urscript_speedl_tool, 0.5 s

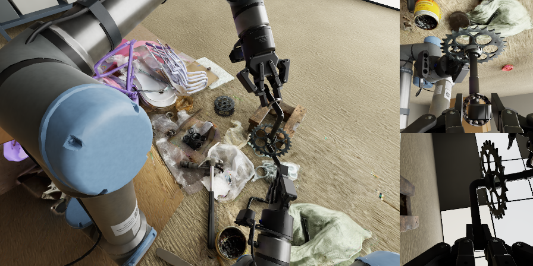R 234 483 204, 29 -14 95, 5 -99 -16, 13. L 183 338 331, 28 61 -74, 95 -4 32, 34. Camera 779, 1 83 56, 100 -1 0

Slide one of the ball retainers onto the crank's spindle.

speedl(in_tool([0.000, 0.000, 0.000, 0.00, 0.00, 0.00]), a=5) # right
rq_move(255) # right
speedl(in_tool([-0.028, -0.001, 0.031, 0.00, 0.68, 0.00]), a=5) # left
rq_move(255) # left
